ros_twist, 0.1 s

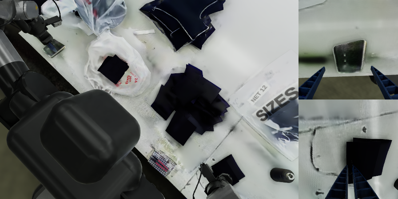R 260 -430 28, 30 -5 -95, 94 -15 30, 9. L 171 616 53, 0 0 -100, -2 -100 0, 100. Camera 110 -144 1150, 18 17 -97, 69 -72 0

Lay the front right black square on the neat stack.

right_twist: {linear: {x: 0.018, y: -0.002, z: 0.128}, angular: {x: 0.00, y: 0.00, z: 0.00}}
right_gripper: {position: 0.000}
left_twist: {linear: {x: 0.000, y: 0.000, z: 0.000}, angular: {x: 0.00, y: 0.00, z: 0.00}}
left_gripper: {position: 0.101}
